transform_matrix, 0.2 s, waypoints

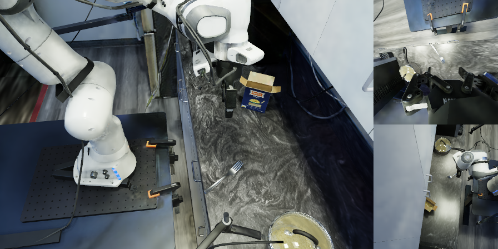R 384 -12 287, 0 -25 -97, 14 96 -25, 88. Camera 189 -567 869, 8 66 -75, 99 -13 0
matrix: -0.991 0.135 0.000 0.384 0.131 0.959 -0.252 -0.012 -0.034 -0.249 -0.968 0.287; gripper: 0.088

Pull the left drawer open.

matrix: -0.993 -0.098 -0.069 0.383 -0.055 0.882 -0.468 0.012 0.107 -0.461 -0.881 0.234
